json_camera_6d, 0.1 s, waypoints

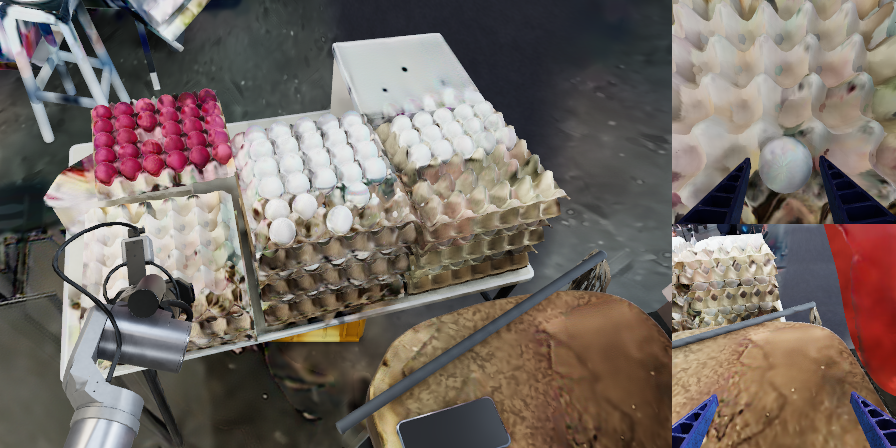R 521 311 658, -16 -59 79, 99 -6 15, 103. L -310 115 893, -23 -14 96, 96 -18 20, 56. Camera 953, 6 -59 -80
{"right": {"position": [0.521, 0.311, 0.658], "rotation": [0.042, -0.802, -0.596, 0.986, -0.062, 0.153], "gripper": 0.103}, "left": {"position": [-0.310, 0.115, 0.893], "rotation": [-0.142, -0.975, -0.173, 0.963, -0.176, 0.203], "gripper": 0.056}}

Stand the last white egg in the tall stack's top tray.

{"right": {"position": [0.521, 0.311, 0.658], "rotation": [0.042, -0.802, -0.596, 0.986, -0.062, 0.153], "gripper": 0.103}, "left": {"position": [-0.310, 0.114, 0.894], "rotation": [-0.143, -0.975, -0.173, 0.962, -0.178, 0.207], "gripper": 0.038}}
